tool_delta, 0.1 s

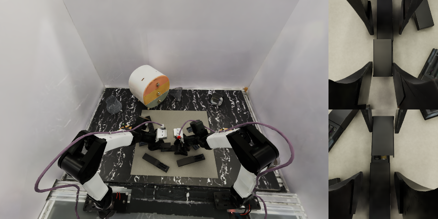R 42 795 346, -88 48 -1, 0 1 100, 56. L -32 766 351, 83 56 0, 0 0 -100, 33. Camera 817, -2 78 62, 100 3 0

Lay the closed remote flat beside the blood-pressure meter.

R502500500500501499462 L490505508501498500485
